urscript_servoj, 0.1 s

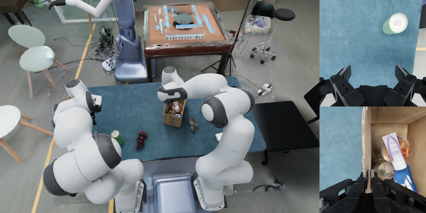R joints -9 19 32 -120 -13 136 5, 538 -28 144, -1 2 -100, -32 -95 -2, 5. L joints 13 -20 14 -146 6 126 65, 374 440 249, 0 0 -100, -100 -4 0, 85. Camera -181 38 1169, 56 -1 -83, -5 -100 -2
servoj([-0.1537, 0.3398, 0.5571, -2.0869, -0.2231, 2.3685, 0.0821]) # right
rq_move(240) # right
servoj([0.2243, -0.3439, 0.2437, -2.5436, 0.0994, 2.2038, 1.1309]) # left
rq_move(1) # left

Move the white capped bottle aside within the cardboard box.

servoj([-0.1011, 0.3603, 0.5035, -2.0339, -0.2375, 2.3380, 0.3129]) # right
rq_move(254) # right
rq_move(0) # left
